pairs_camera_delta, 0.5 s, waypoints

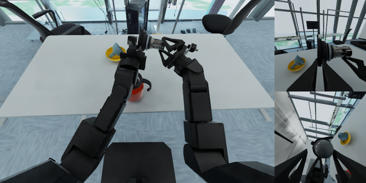R 113 -202 458, -62 -74 25, 2 30 95, 68. L 5 -190 455, 26 -82 50, 97 23 -11, 13. Base. Camera 576, 1 -50 -86

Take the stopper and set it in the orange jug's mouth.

R: position x=+50 y=+31 z=-13 rotation rx=+2.8 ry=+7.0 rz=-6.5 | L: position x=-9 y=+9 z=-24 rotation rx=+2.9 ry=-9.1 rz=+4.5 grip=-13 | base forward=+0 left=+0 turn_left=+0.0
